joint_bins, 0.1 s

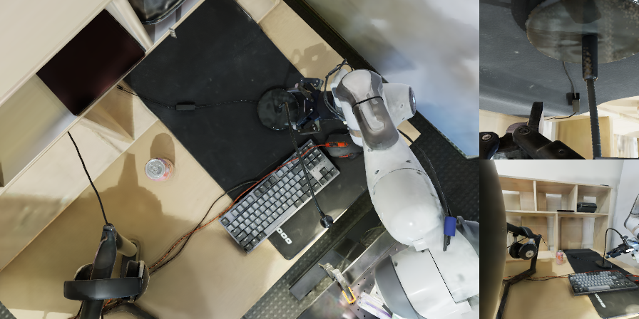R joints 11 35 -33 -117 99 122 -139, 650 -100 100, 59 52 -63, -68 73 -4, 88. Camera 576 150 1396, 4 -4 -100, -69 -72 0

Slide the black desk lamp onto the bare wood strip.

128 129 129 129 130 129 128 255
